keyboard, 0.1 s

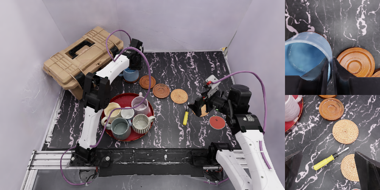R 239 649 359, -59 42 69, 76 0 65, 91. L -53 759 654, 11 79 61, 99 -8 -8, 6. Camera 852, -2 86 51, 100 3 0

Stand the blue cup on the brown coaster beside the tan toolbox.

L> x6
